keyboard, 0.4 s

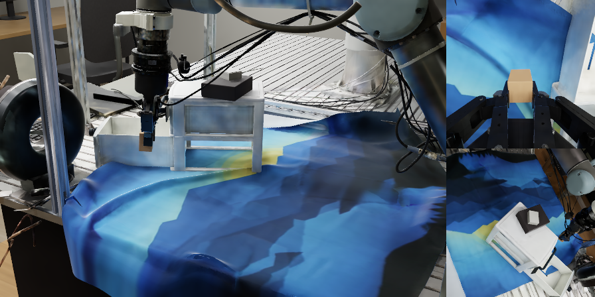R -170 439 1150, -7 100 0, 0 0 100, 30. Camera 564, 0 37 93, 100 -1 0

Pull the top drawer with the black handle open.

> d19 f13 s8 e2 x30
